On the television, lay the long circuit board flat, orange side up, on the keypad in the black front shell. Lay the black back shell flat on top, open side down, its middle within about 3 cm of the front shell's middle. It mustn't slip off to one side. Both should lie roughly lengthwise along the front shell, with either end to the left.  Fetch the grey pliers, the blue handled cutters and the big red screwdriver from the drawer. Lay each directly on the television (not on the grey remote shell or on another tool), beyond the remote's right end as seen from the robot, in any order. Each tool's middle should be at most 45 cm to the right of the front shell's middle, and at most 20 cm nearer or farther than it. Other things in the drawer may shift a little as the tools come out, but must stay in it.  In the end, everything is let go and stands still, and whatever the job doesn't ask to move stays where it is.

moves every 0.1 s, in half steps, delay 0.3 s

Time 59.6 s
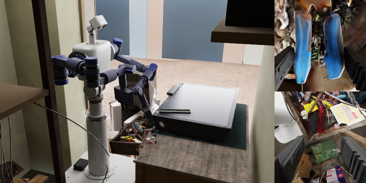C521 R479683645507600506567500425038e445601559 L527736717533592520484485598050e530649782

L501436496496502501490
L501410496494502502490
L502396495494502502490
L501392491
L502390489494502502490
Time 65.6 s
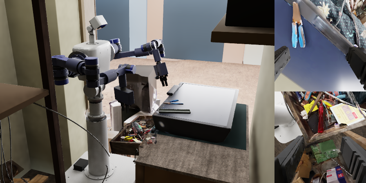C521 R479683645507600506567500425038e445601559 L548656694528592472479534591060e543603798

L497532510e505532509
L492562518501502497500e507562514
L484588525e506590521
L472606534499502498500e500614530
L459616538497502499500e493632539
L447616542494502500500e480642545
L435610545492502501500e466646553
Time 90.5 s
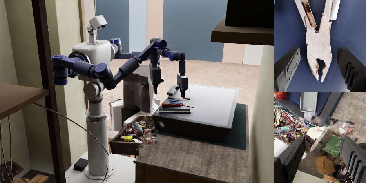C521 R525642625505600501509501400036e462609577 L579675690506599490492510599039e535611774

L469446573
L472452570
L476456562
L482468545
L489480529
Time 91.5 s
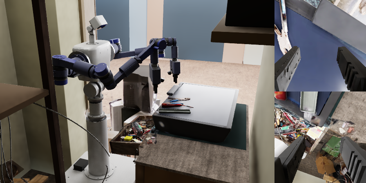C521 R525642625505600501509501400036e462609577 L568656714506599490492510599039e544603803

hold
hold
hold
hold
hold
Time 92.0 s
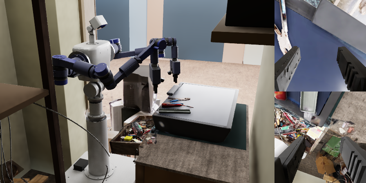C521 R525642625505600501509501400036e462609577 L568656714506599490492510599039e544603803

hold
hold
hold
hold
hold
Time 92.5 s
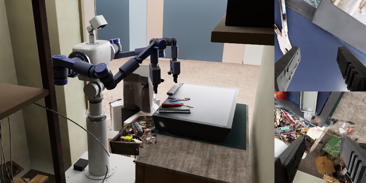C521 R525642625505600501509501400036e462609577 L568655714506599490492510599039e544603803

done
